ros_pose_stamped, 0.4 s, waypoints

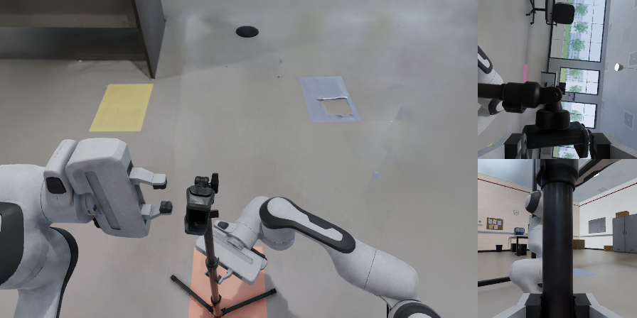R 396 94 442, -84 54 3, 54 84 1, 22. L 368 150 891, 0 -100 -2, 10 -2 100, 51. Camera 115 35 1288, 63 -1 -77, 0 -100 1
right_pose: {position: {x: 0.3956, y: 0.0943, z: 0.4419}, orientation: {x: -0.195, y: -0.668, z: -0.206, w: 0.688}}
right_gripper: {position: 0.0222}
left_pose: {position: {x: 0.3679, y: 0.1496, z: 0.8906}, orientation: {x: 0.712, y: 0.034, z: -0.036, w: 0.701}}
left_gripper: {position: 0.0512}

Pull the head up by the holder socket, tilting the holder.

right_pose: {position: {x: 0.3945, y: 0.0892, z: 0.4398}, orientation: {x: -0.199, y: -0.671, z: -0.203, w: 0.685}}
right_gripper: {position: 0.0000}
left_pose: {position: {x: 0.3682, y: 0.1496, z: 0.8906}, orientation: {x: 0.713, y: 0.033, z: -0.035, w: 0.700}}
left_gripper: {position: 0.0523}
